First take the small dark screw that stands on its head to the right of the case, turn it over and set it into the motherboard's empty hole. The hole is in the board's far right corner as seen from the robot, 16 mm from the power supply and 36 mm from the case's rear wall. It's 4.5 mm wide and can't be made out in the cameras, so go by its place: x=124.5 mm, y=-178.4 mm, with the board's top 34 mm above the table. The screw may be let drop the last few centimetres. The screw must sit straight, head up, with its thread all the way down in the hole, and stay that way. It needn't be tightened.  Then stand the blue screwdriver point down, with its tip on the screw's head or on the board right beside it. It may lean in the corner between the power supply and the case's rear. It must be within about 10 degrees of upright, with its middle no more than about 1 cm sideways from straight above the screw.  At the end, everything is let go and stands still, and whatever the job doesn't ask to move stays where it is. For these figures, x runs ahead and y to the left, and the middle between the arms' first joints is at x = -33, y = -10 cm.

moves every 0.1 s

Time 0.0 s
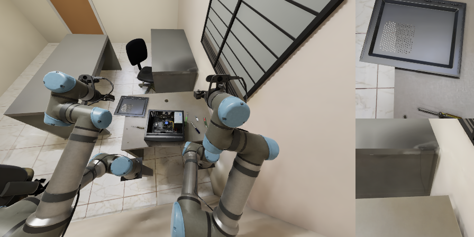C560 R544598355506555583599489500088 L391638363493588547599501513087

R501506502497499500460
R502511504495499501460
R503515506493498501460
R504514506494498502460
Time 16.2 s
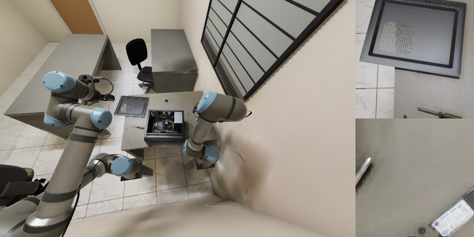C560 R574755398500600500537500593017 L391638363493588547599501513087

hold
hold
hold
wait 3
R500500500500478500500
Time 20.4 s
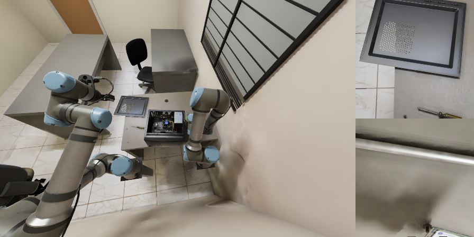C560 R575760397539585536431501572017 L391638363493588547599501513087

R500504501
R500504500
R500504501
R500503501
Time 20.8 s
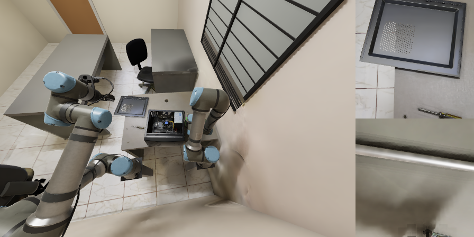C560 R575761397539585536431501572017 L391638363493588547599501513087

R500503501
R500503501
R500503501
R500503501
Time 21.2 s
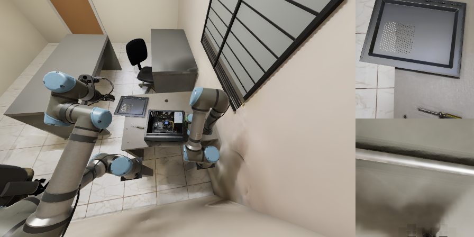C560 R575762397539585536431501572017 L391638363493588547599501513087

R500503500
R500503500
R500503501
R500503501
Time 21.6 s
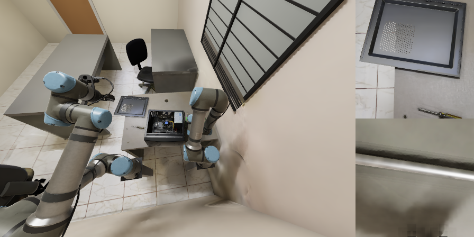C560 R575763397539585536431501572017 L391638363493588547599501513087

R500503501
hold
hold
hold
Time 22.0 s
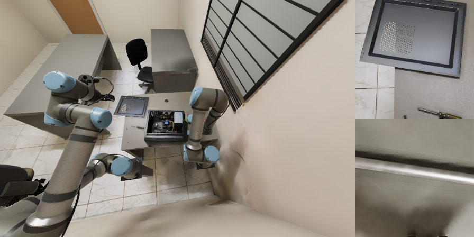C560 R575764397539585536431501572017 L391638363493588547599501513087

hold
R500500501500500500483
R500500500500500500483
R500500500500500500484
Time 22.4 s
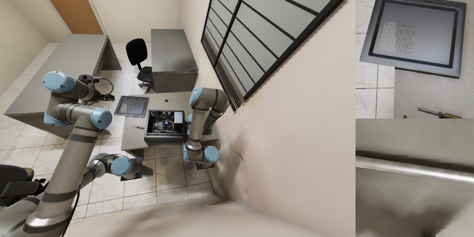C560 R575764397539585536431500572001 L391638363493588547599501513087

hold
hold
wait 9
R499494500500501501499 L502501501499499498460
R498488501499501502499 L505502501498498497460
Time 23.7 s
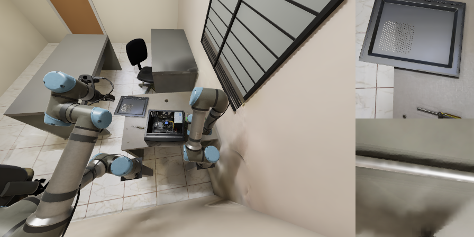C560 R574763397538585536431500573001 L392639363494588546599500514078

R497483502498501503499 L506502502498497496460
R497483502498500503499 L506502502498497496460
R498483502 L506502502498497496467
R498484502499500502499 L506502501497498496476
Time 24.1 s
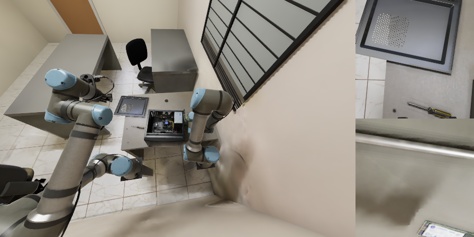C560 R573757397536587534431500573001 L394639363497590544598495517026

R497484502498500503499 L506502501498498496491
R497484502498500503499 L506502502498498496500
R496483504499501503499 L506502502498497496500
R495484504499501502499 L507502503497497496500
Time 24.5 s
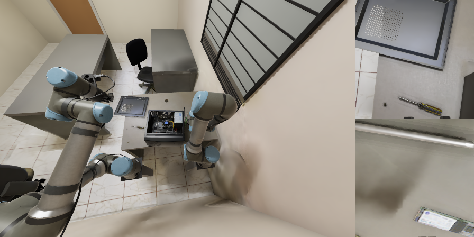C560 R572751398533589532432499573001 L396640364500591541597491520022

R494484506499501503499 L507502502497497495500
R494485505498500503499 L506502502498497495500
R494485505498500503499 L506503501498497495500
R494484505498500503499 L506502502498497496500
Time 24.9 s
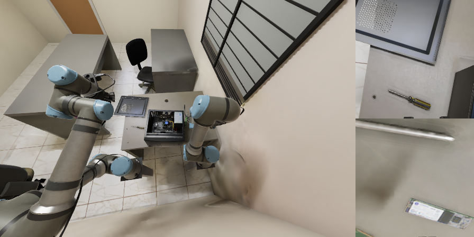C560 R569746399529591529432499573001 L398641364504592539596486524022

R494484506499501503499 L507502502497497496500
R494486505499501503499 L505502502498497497500
R494487505499500503499 L505502502498498496500
R492487506498500503499 L505502502498498496500
